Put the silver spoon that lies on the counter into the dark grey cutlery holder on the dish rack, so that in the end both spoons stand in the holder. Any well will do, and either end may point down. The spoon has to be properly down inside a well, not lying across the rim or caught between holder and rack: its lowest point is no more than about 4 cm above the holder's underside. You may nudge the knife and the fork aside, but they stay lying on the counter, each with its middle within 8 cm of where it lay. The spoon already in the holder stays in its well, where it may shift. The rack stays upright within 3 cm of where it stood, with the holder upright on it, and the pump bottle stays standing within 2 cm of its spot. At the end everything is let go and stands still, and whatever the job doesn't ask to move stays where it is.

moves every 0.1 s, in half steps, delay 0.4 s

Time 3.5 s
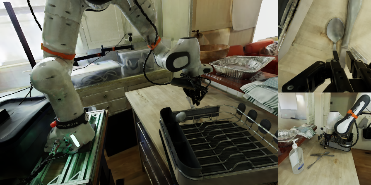C526 R565605413517599500443510581016e466468393

R521518512498498496500
R522518510
R520514509
R517508507
R516504504
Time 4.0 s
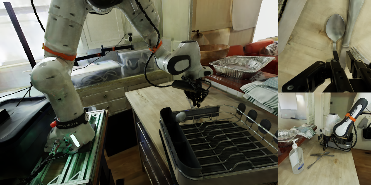C526 R567609415518598500442511581016e468471395

R514500503
R514498503
R514498503
R511500504
R508502502
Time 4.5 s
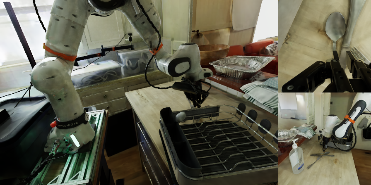C526 R568611415518598500442511581016e470473395

hold
hold
hold
hold
R497498498
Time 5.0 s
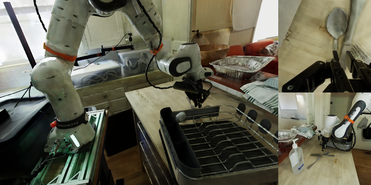C526 R570611416520598499442512580016e470473396

R497498498
R497498498
R497498498
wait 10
R503518495502498504500
R507536492505498503500
R509538492505496503500
R515546495506496501500
R521546500507496500500
R527544506508496498500
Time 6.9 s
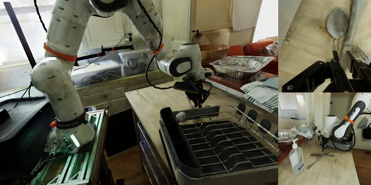C526 R570611416519598499442512581016e471474396

R527540509508496498500
R527532509506496497500
R527528509506496497500
R528528511507496495500
R526524510507496495500
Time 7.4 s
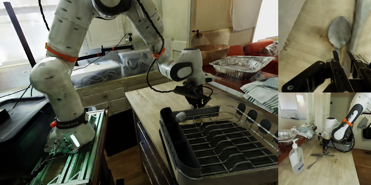C526 R568617413516599499442511580016e473476395

R525522509507498495500
R523520508507498495500
R523518508507498495500
R523518508507498495500
R523520508506498497500
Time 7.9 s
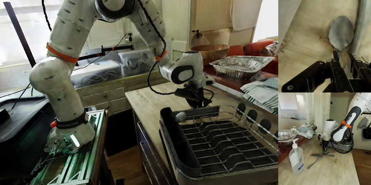C526 R569621413516599499441510580016e476479395

R523520508506498497500
R523518508506498497500
R522516510506498497500
R520514509507498495500
R520512509507498495500
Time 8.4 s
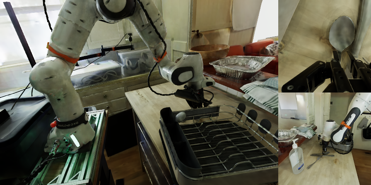C526 R570622413516599499441510580016e477480395

R518510505506498497500
R512508502
R508504502
R503500502
hold
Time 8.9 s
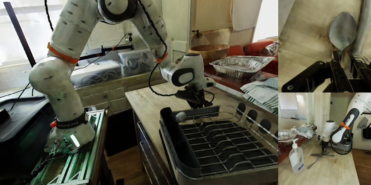C526 R571623414517599501441510580016e477481395

hold
hold
hold
hold
R498500499500500500484
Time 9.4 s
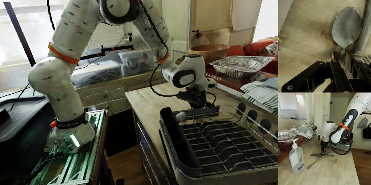C526 R573624415518598503441509580016e479483394

R498500499500500500484
R498500499500500500486
R498500499500500500493
R498500499500500500493
R498500499500500500493
hold
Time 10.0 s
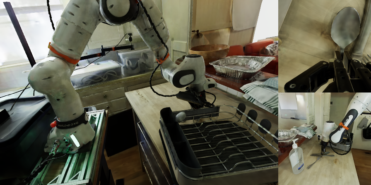C526 R573624415518598503441508580008e479483394

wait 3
R492478491
R487458483497498501493
R485426482494494503493
R484398484490490506493
R481372489484486512493
R480356491480482514493
R480344495477480517493
R486338497475478516493
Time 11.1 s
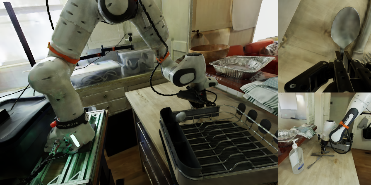C526 R574621414518598503439509579008e477480394

R483338481469474517493
R480340466467472518493
R469350438464470519493
R462360418464470519493
R453374397464470519493
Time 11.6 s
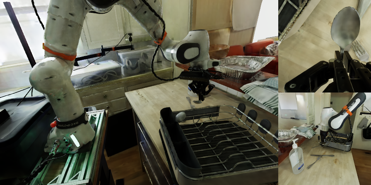C526 R572596414511599495429511570008e467470393

R445384386464470519493
R445404390468474516493
R446420398470478515493
R443432405474480513493
R453452429481488510493
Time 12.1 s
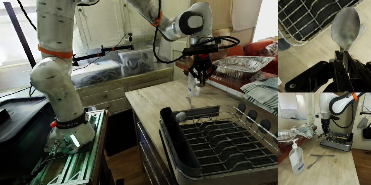C526 R567572403503598478415514552008e458462391

R451454428482488508493
R450454423481486510493
R445448411478484510493
R454456428483490506493
R451454424483490506493
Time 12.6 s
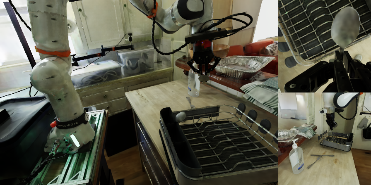C526 R561560388499594465408512538008e451457387

R448454417482488508493
R444452408479486509493
R452458427483490506493
R450460426484490507493
R449460420482488508493
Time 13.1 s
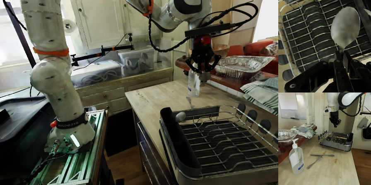C526 R555555376497590457405510528008e446454385

R444458408482486508493
R452462427484490504493
R449464425485490505493
R448466422483488506493
R443466410482486508493
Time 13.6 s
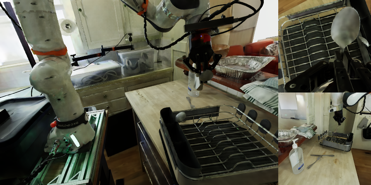C526 R549551363496586450402507519008e440452382

R454472428485490505493
R452476427486490504493
R452480422485488503493
R449482411485486503493
R461486432488488500493
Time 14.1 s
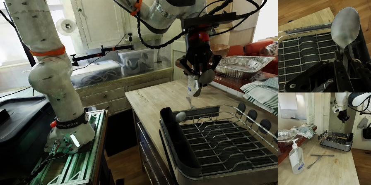C526 R542548349496582442401502510008e433450379

R461494432491490500493
R460502429491490500493
R455508417488488500493
R463504435491490500493
R463508435492492498493
